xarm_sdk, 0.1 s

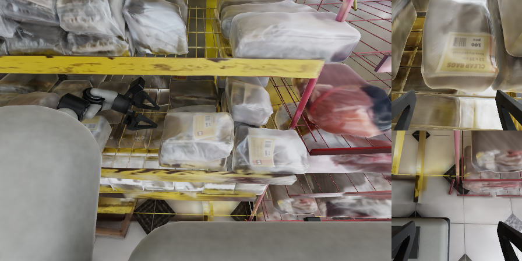R 236 -281 -216, 62 0 -79, 1 -100 0, 89. L 546 199 63, 4 -86 -51, -100 -4 0, 86. Base. Camera 64 61 505, 69 0 -73, 0 -100 0
right.set_servo_cartesian([236.4, -281.3, -216.0, 179.6, -38.0, 0.5])
right.set_gripper_position(842)
left.set_servo_cartesian([545.6, 199.5, 63.4, 179.7, -59.6, -87.2])
left.set_gripper_position(810)
base.move(0.0, 0.0, 0.0)

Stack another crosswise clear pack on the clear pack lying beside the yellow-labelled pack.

right.set_servo_cartesian([236.3, -281.2, -216.1, 179.7, -38.0, 0.5])
left.set_servo_cartesian([550.5, 183.9, 56.5, 181.3, -59.5, -88.7])
left.set_gripper_position(826)
